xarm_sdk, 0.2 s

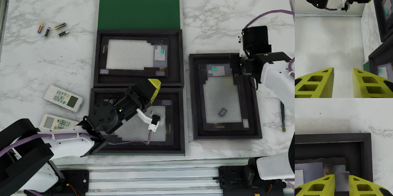R 361 -305 58, 42 -13 -90, -6 -99 12, 15. L 259 -18 164, 63 -78 -3, -1 2 -100, 20. Camera -1 -2 856, 30 2 -95, -2 -100 -3
right.set_servo_cartesian([360.6, -305.2, 58.0, 172.6, -25.2, -0.1])
right.set_gripper_position(139)
left.set_servo_cartesian([259.2, -17.7, 164.3, -91.5, 0.2, -141.1])
left.set_gripper_position(181)

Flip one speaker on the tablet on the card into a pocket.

right.set_servo_cartesian([361.3, -305.5, 57.4, 172.5, -25.0, -0.1])
right.set_gripper_position(83)
left.set_servo_cartesian([259.2, -17.6, 164.5, -91.5, 0.3, -141.1])
left.set_gripper_position(185)
